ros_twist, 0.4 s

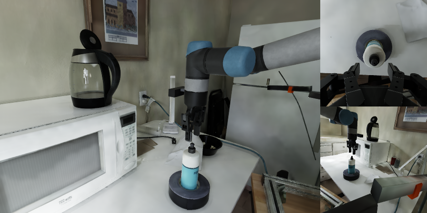R 433 43 250, -1 0 -100, 0 -100 0, 53. Camera 191 550 503, 59 -76 -27, -79 -61 2

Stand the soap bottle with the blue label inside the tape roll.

twist: {linear: {x: 0.000, y: 0.001, z: 0.046}, angular: {x: 0.00, y: 0.00, z: 0.00}}
gripper: {position: 0.053}
